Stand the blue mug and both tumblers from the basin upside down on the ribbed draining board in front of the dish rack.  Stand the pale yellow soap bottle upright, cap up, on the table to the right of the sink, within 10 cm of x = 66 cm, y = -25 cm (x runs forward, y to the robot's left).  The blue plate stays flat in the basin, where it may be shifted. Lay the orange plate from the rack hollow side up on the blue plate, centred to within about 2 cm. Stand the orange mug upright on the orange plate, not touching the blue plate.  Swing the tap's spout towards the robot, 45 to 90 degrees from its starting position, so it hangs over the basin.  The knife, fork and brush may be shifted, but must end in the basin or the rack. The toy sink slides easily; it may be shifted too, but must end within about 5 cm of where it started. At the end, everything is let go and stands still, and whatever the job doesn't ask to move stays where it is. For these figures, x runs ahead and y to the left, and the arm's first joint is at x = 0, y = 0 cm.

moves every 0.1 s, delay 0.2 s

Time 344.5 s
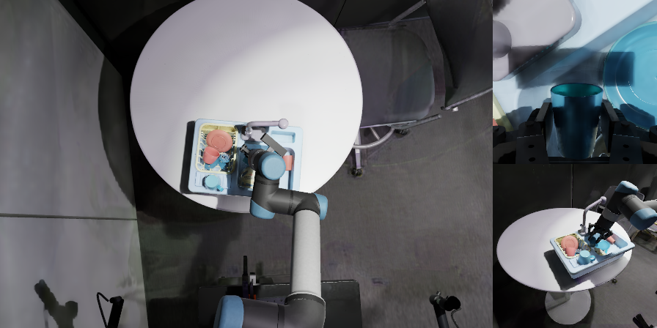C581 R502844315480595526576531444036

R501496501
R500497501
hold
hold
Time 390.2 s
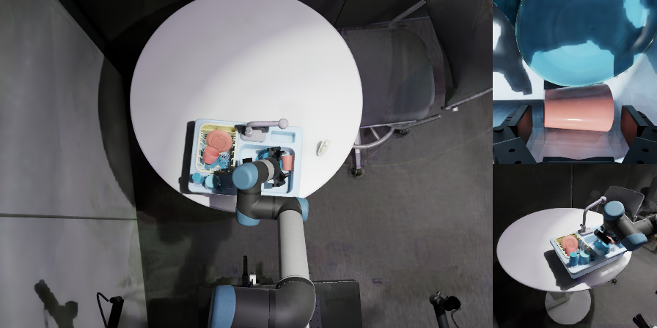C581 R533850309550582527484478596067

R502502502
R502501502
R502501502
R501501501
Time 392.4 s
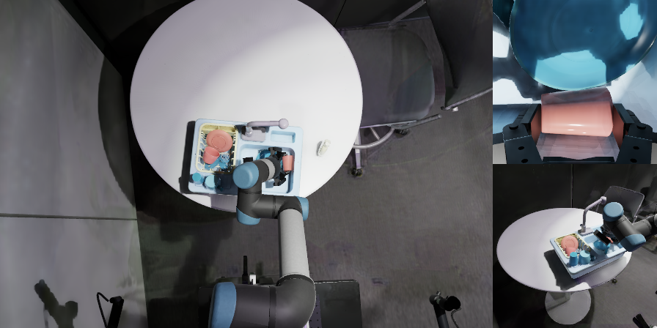C581 R533851310550582526485478596052

R496485497
R496484497
R497488498
R498493499
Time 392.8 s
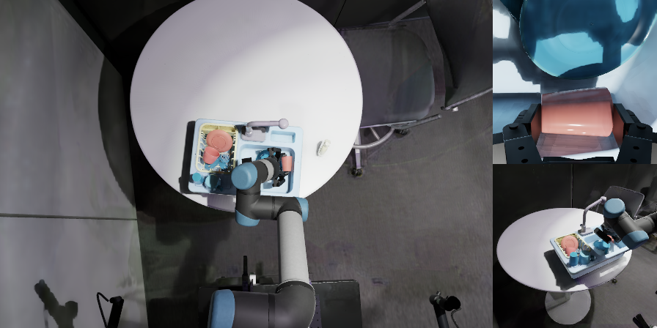C581 R532847309550582526485478597052

R500497500
R500497500
R500497500
R499497500
R500498500
hold
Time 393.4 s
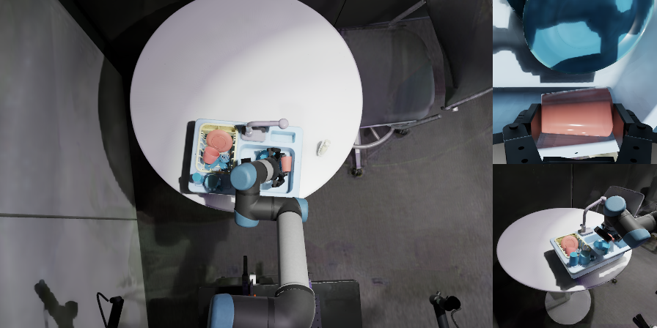C581 R532845308550582526485478596052

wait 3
R485502504
R456506509
R444508511
R463507507
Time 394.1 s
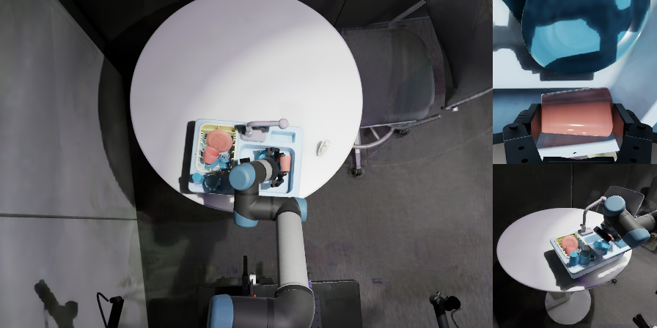C581 R529845309550582527485478596052

R489504503
R500502501
R500502500
R500503500
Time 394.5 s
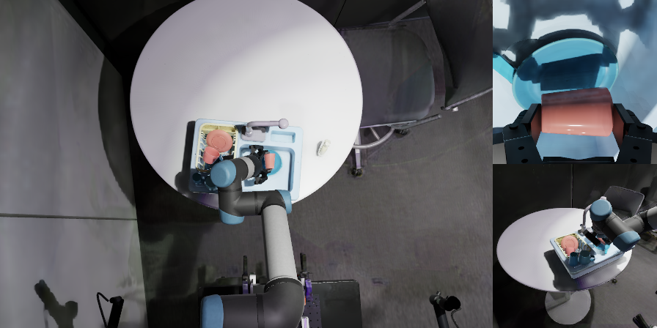C581 R517846311550582527485478596052

R500502501
hold
hold
hold
hold
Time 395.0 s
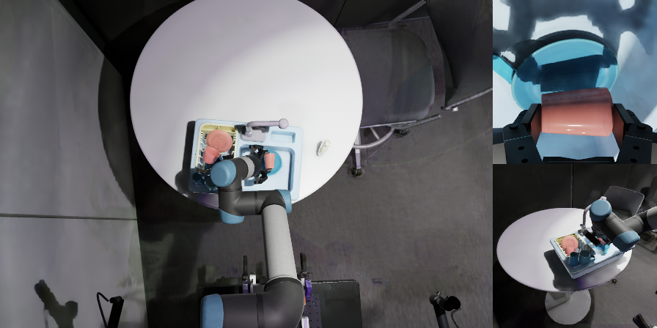C581 R517847311550582527485478596052

R500502500
R500503500499500500490
R500503500
R500503500
R500503500
R500503499
R500503499
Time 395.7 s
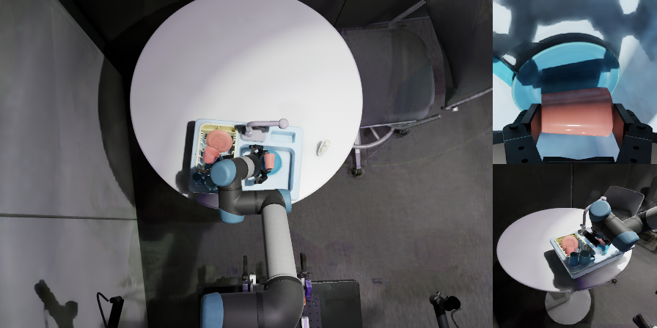C581 R517848311551582526485479597052

R500504499
R500504499
R500504499
R500504499
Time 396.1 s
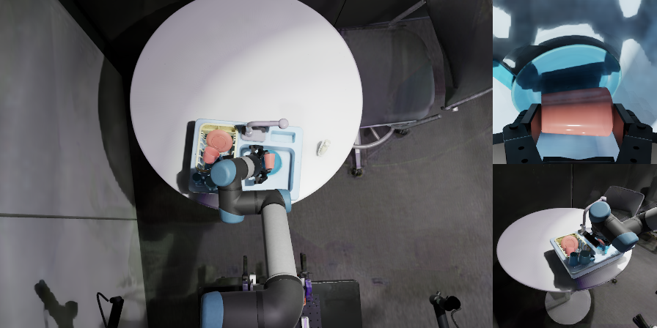C581 R517849311551582526485479597052

R500504499499499500490
R500503499
R500502499
R500502499
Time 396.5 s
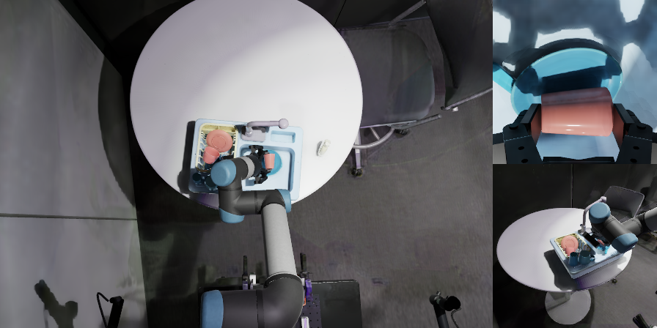C581 R517849311550582526485479597052

R500502499
hold
hold
hold
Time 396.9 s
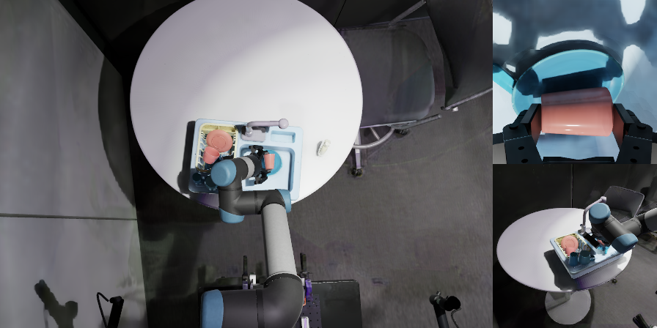C581 R517850311550582526484479597052

hold
R500500500500500500514
R500500500500500500513
R500499499500500500513
R500499499500500500508
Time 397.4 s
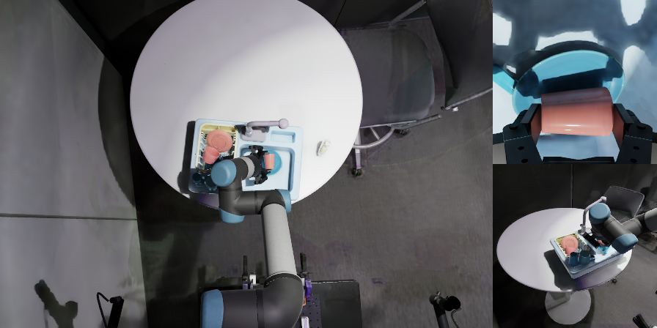C581 R517850311550582526484479597055

R498494498
R497488498
R496483497
R496482497
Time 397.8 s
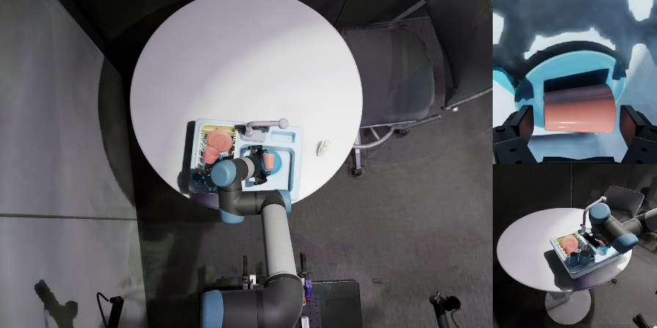C581 R517850310550583526484480597065

R495481497
R495480497
R495480497
R495480498
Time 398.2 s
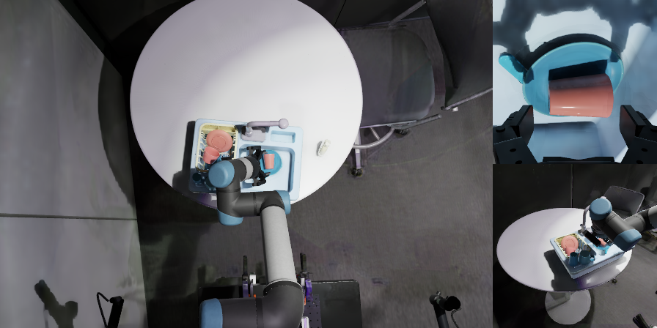C581 R515845309550583525484480597065

R495480498
R495480498
R495480497
R495480498
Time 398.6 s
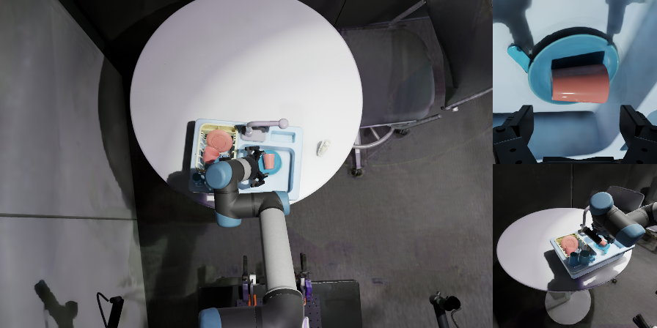C581 R514839307550583525484480597065

R497485499
R498490501
R499494501
R499495501
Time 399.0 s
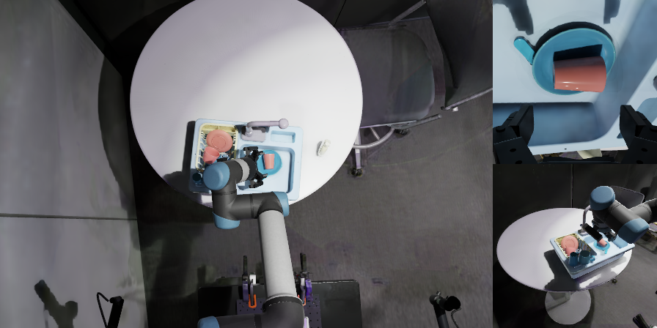C581 R513835306550583525484480597065

R500495501
R500495501
R500496500
R500498500
hold
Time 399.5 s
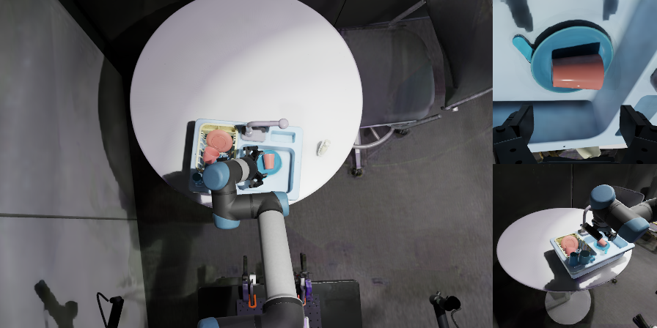C581 R513834307550583526484480597065

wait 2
R500501500501501500500
R501504501503504503500
R502508501506508506500
R504513500509512510500
R505516500512515513500
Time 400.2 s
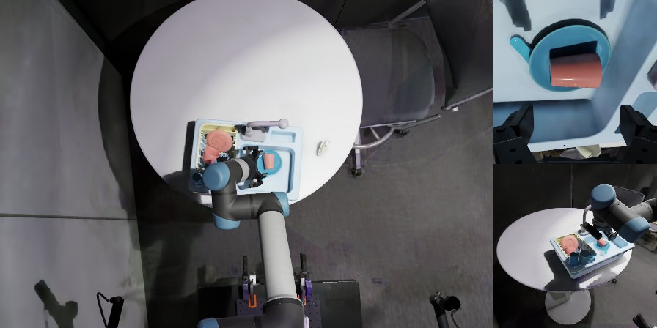C581 R513834307549583527488477596065

R506519500515518517500
R506519500517521519500
R507518500518524522500
R507516500518525523500
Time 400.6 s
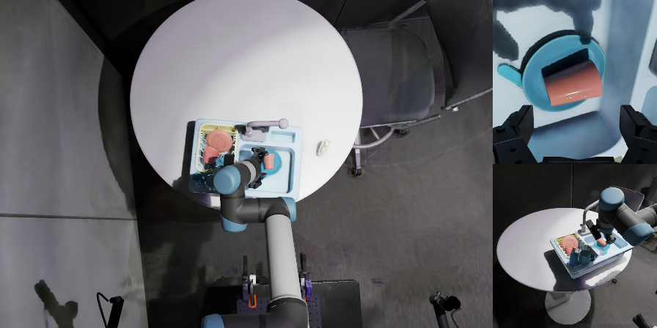C581 R514839307540586531512461591065

R507514500518526525500
R505512499518526526500
R505509498518526527500
R504506497517525527500
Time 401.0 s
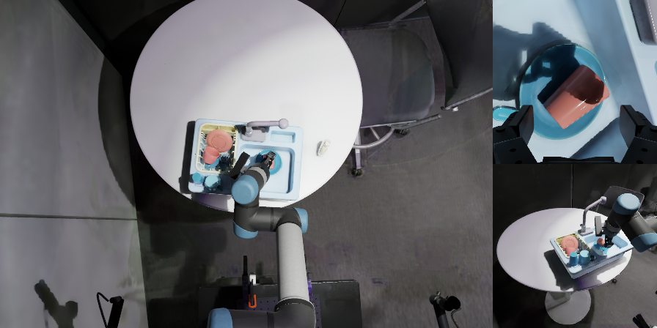C581 R516845308526588541551452571065

R504503496516524527500
R503500496514523527500
R503498495513521525500
R502496494511519524500
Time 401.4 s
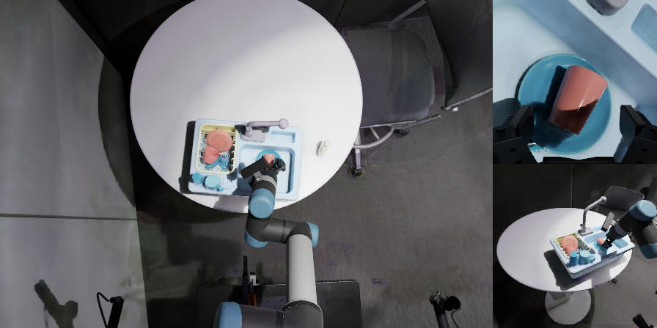C581 R518846307511584554584464540065

R501495493510516521500
R501494494508513519500
R501495495507510515500
R500496495505507512500
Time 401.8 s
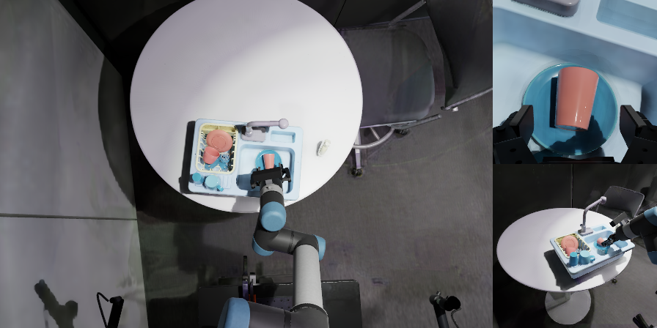C581 R518845305501577564598487515065

R500498496503504507500
R500500498501502503500
hold
hold
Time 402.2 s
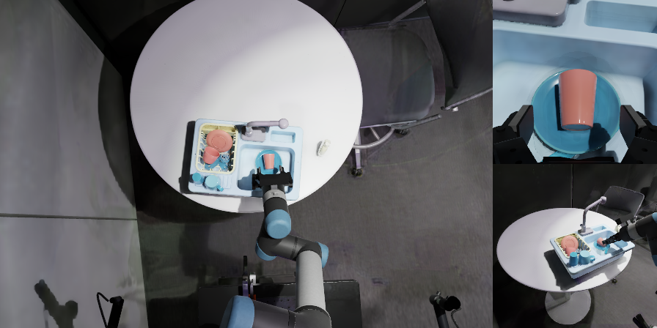C581 R518843304496573568600500506065

R500502499
R500502499
R500502499
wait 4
R500504502499500500484
R500508503499501500484
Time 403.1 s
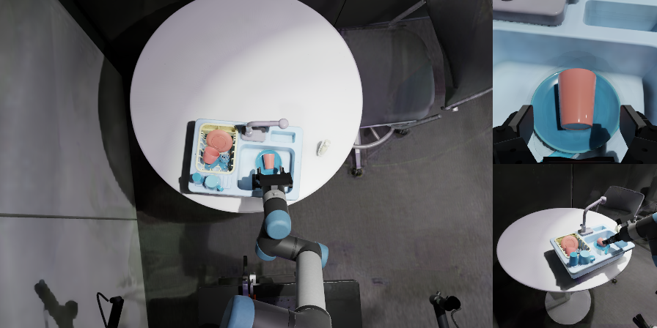C581 R518843304496573569600500506065

R500509504500501500485
R500508504
R500506504
R500506504
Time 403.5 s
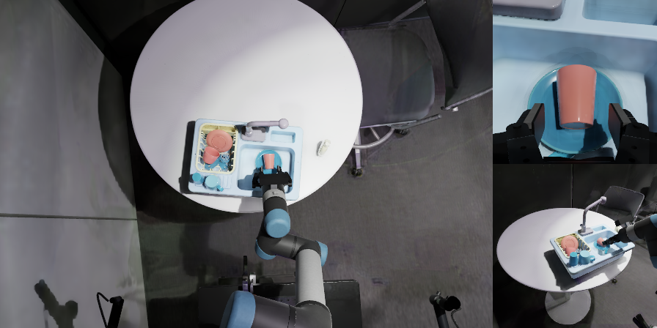C581 R518846305497573568600500505049

R500505504
R500505504
R499504504
R499504503
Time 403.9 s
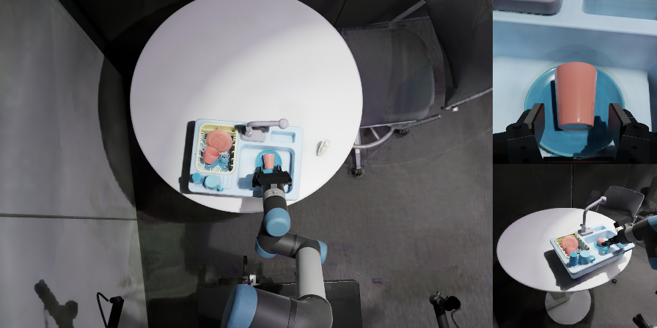C581 R519848305497573568600500505049

R499503503
R500503503
R500502503
R500502503
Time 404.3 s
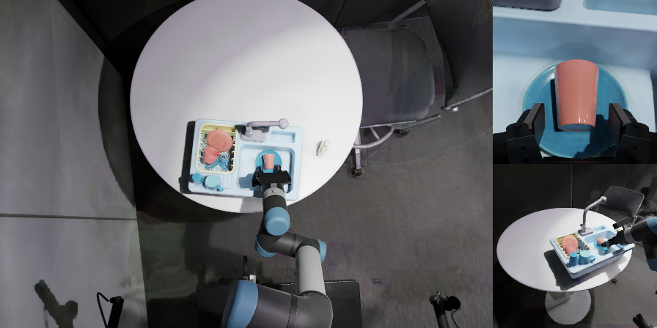C581 R518850306497573568600500505049

R500501503
R500501503
R500501503
R500502502
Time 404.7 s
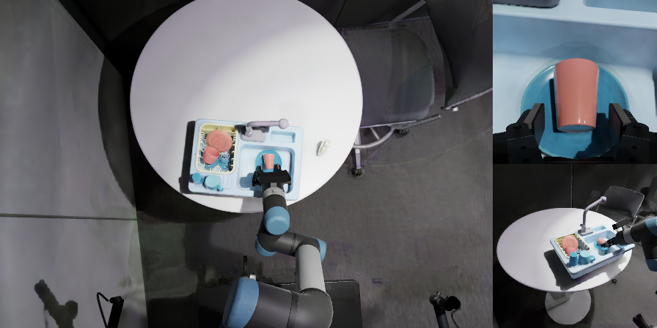C581 R518851307497573568600500505049

R499502502
R499501502
R499502503
R500502503
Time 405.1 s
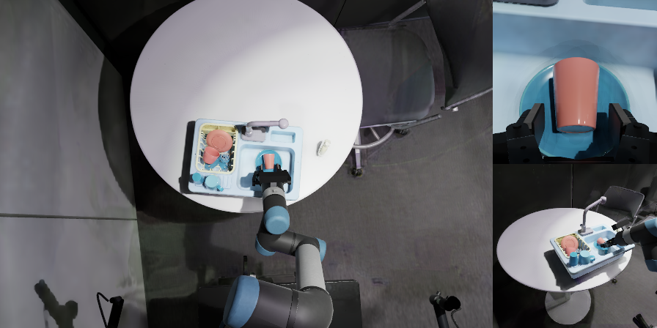C581 R518852307497573568600500505049

R500502503
R500501502
R500501502
hold
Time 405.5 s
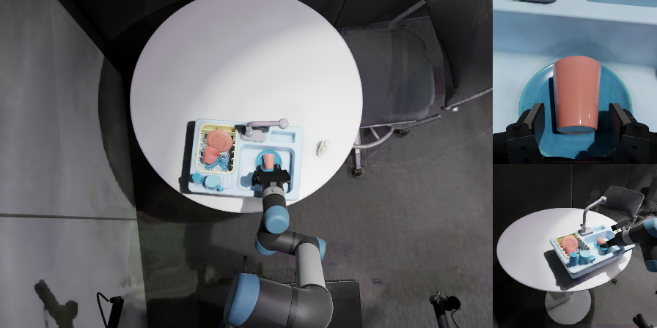C581 R518853307497573568600500505049

hold
R500499502
R500499502
hold
hold
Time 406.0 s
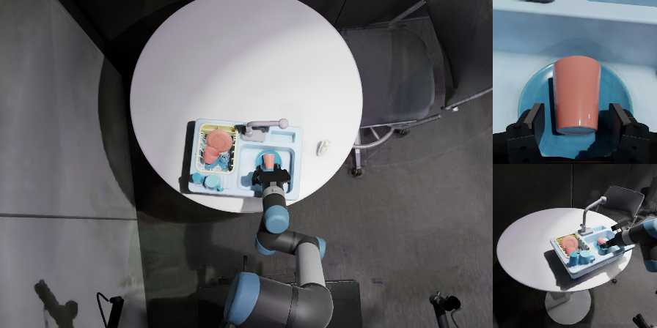C581 R518853308497573568600500505049

hold
R500500500499500500460
R500500500499500500460
R500499500500500500460
R500498500501500500467
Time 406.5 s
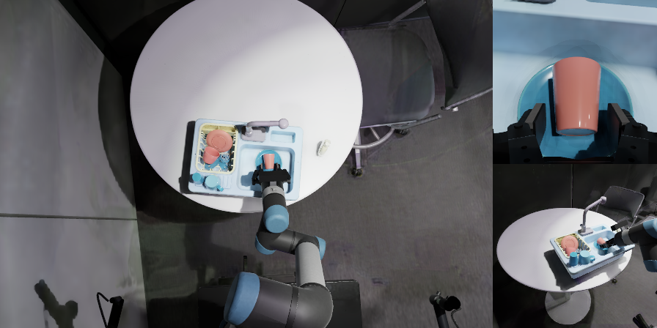C581 R518853308497573568600500505040

R500499500500500500467
R500501499499500500467
hold
hold
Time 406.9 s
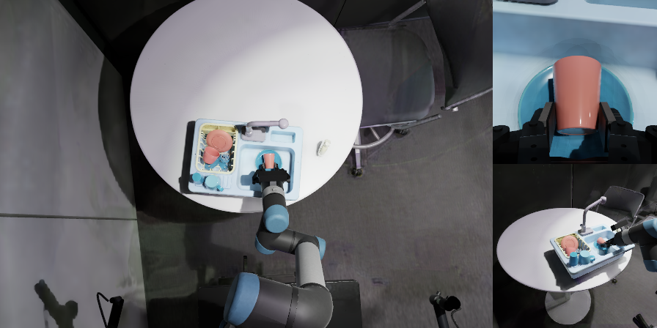C581 R518853308497573568600500505032

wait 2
R500494500
R500490500
R500486500
R500486500
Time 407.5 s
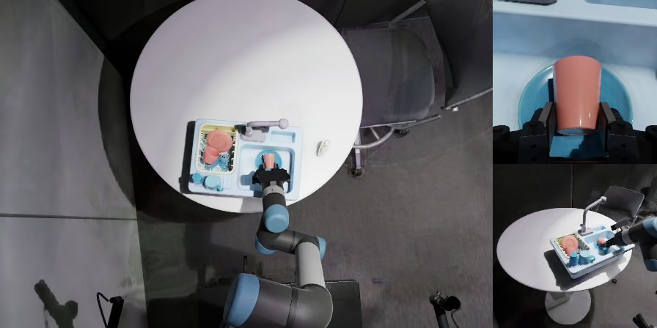C581 R518852308497573568600500505032

R500490501
R500495501
hold
hold
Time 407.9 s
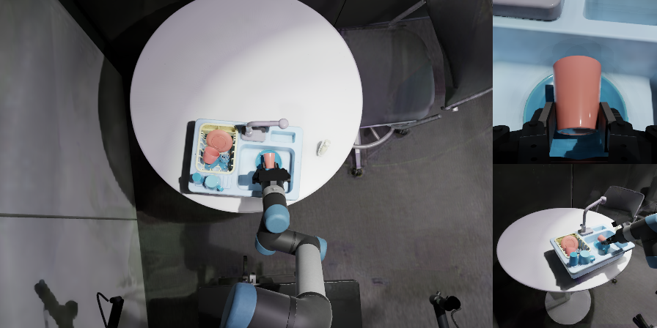C581 R518848308497573568600500505032

hold
R496496499497496496490
R492493497494492491490
R489489495492489487490
R489490495491488487490
R489489496491488487490
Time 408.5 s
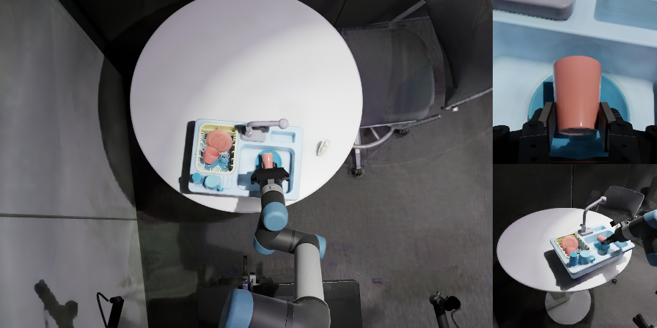C581 R517847307498577564599493511032

R489489496491488487490
R489489496491489487490
R489490495491489487490
R489489496491488487490
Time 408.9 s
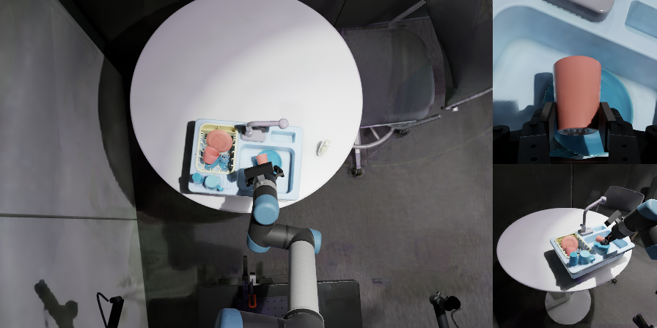C581 R513843305503584555594479527032

R489489496492488487490
R489489496491488487490
R489490495491489487490
R489489495491488487490
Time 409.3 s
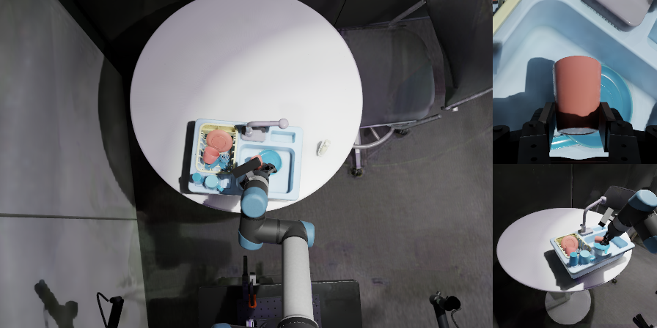C581 R509840303509588546584469543032

R489490496491488487490
R488490496491487487490
R488490496490488486490
R488492495490487486490
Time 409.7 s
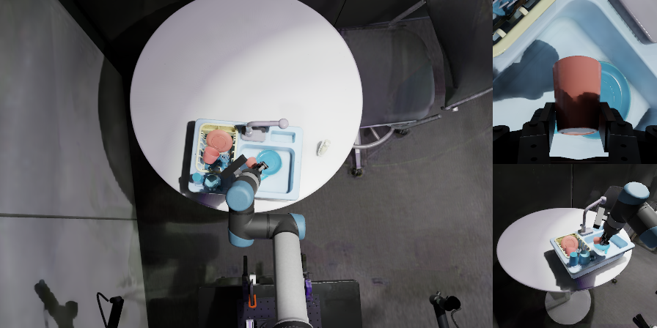C581 R505836301518591537571462559032

R488492495490487485490
R488494495490487486490
R487494495490487485490
R487496495489487485490
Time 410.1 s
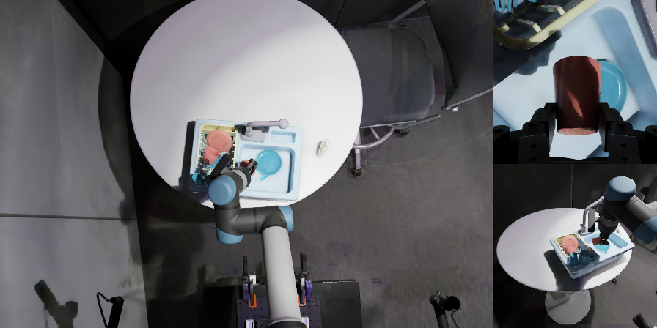C581 R500832299529591530552458574032

R487496495489486485490
R488497495489487486490
R488497495489487486490
R488498495489487485490
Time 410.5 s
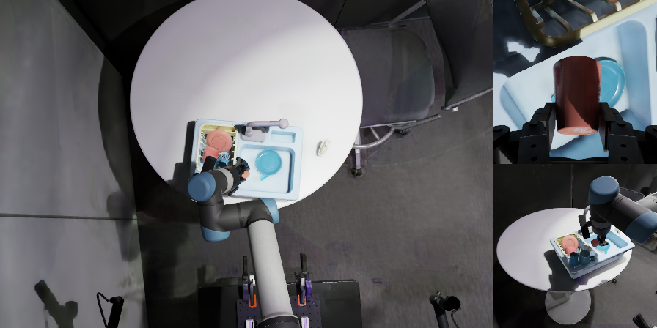C581 R496830297542588525531461587032

R487498496489486485490
R487499496489487485490
R487499496489487485490
R488499495489487485490
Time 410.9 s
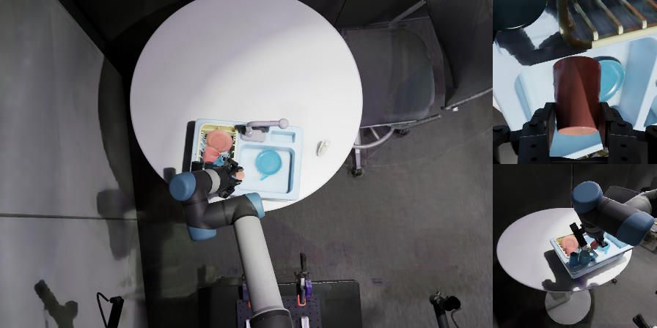C581 R491828296554582521509469595032

R488499495490487486490
R492501497493491491490
R493501498494492491490
R493501498493492491490
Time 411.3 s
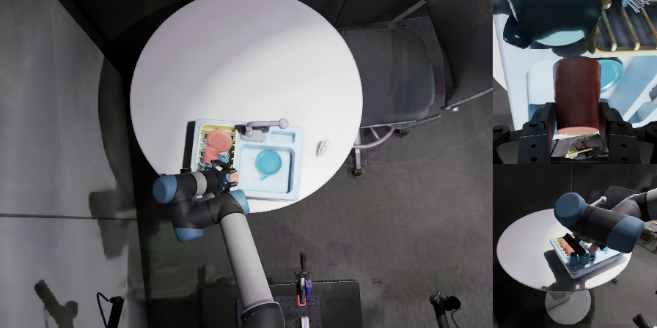C581 R487827294564574521489481598032

R491500497493492490490
R492501498493493491490
R493501498494493492490
R493501498494493492490
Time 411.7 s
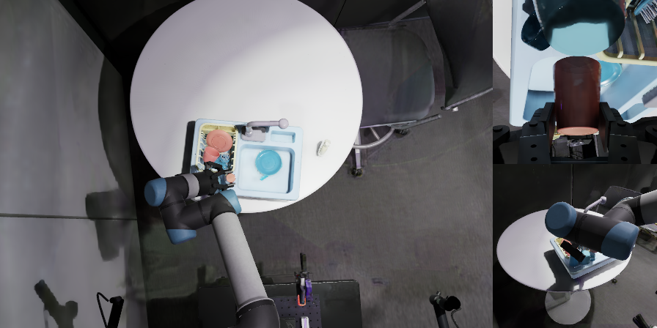C581 R484826293570568522478490597032

R495501498495494494490
R497505499497496496490
R499507500498498498490
R499509499
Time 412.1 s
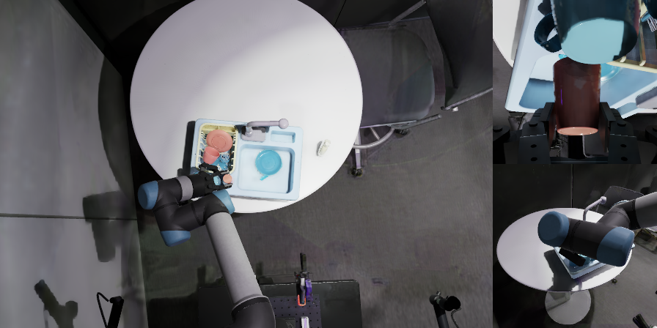C581 R482825292574563524470498595032

R499509499498499498490
R499508499
R499507500
R500507500
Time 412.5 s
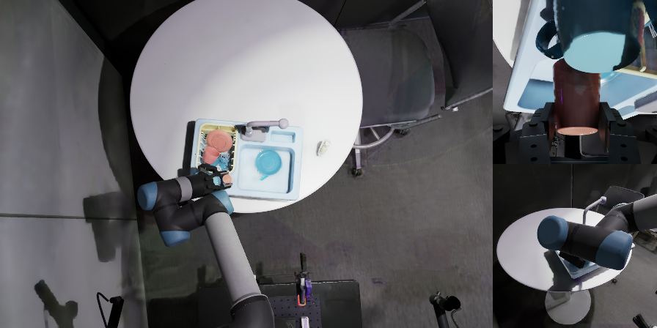C581 R482827292575562525469500595032

R500507500
R500507499
R500507499
R500507499
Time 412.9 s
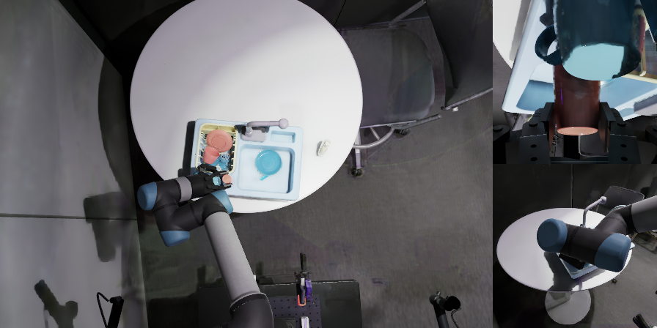C581 R482828292575562525468500595032

R500507500
R501507499
R501507499
R501507499
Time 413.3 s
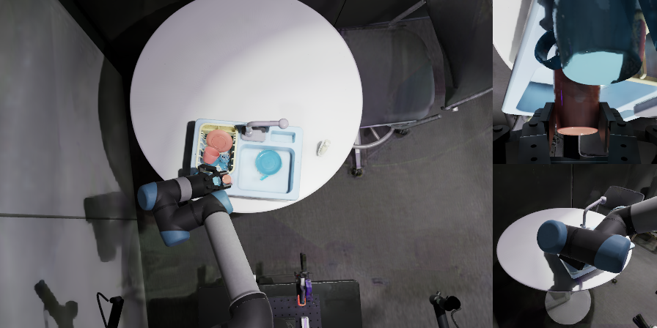C581 R482829292575562525468500595032

R500507500
R500508500
R501507499
R501505499
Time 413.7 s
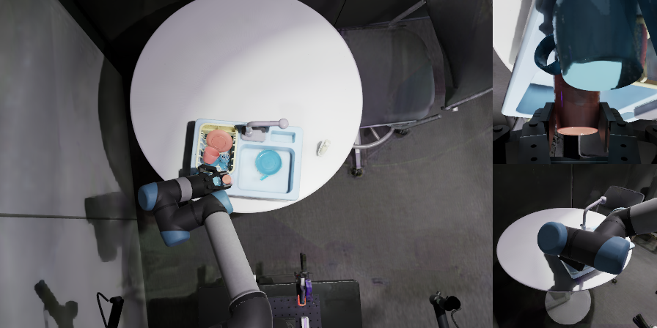C581 R482830292575562525468500595032

R501504499
R500503500
R500503500
R500502500
hold
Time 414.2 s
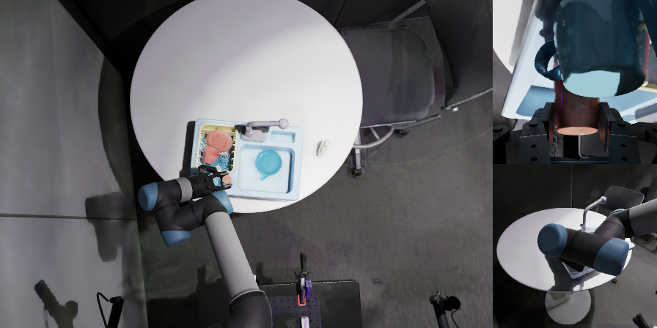C581 R482831292575562525468501595032

hold
R500501500500500500515
R500501500500500500515
R500500500500500500515
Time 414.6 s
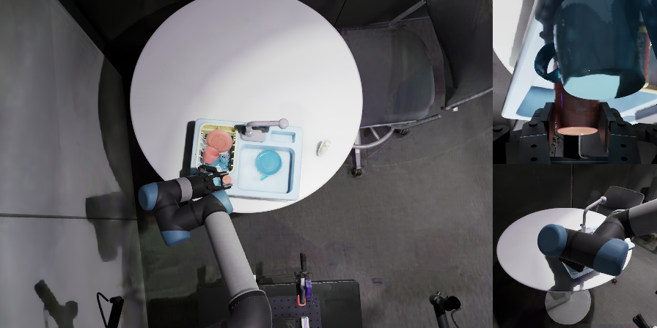C581 R482831292575561524468501595032

R500500500500500500509
R498495499
R496491498
R494487498
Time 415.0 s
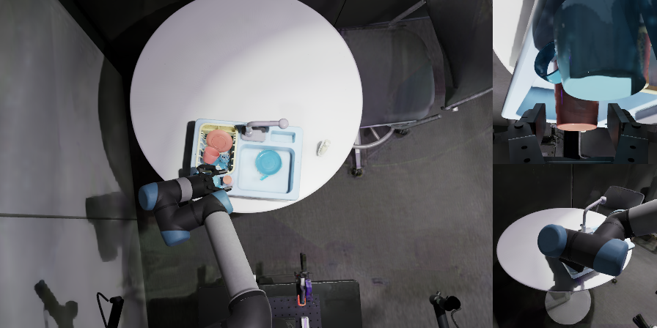C581 R482831292575561524468501595047

R494486499
R493484499
R493484499
R493484499
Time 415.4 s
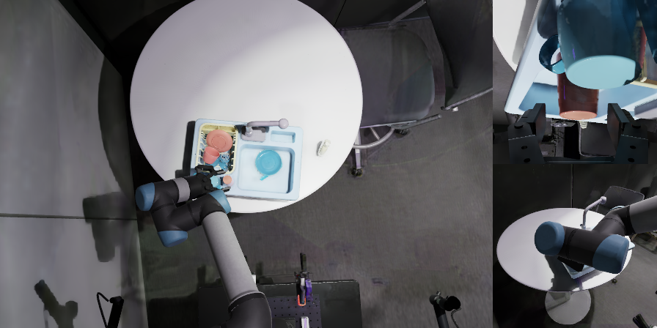C581 R480828291575561524468502595047

R493484499
R493483498
R493483498
R493483499
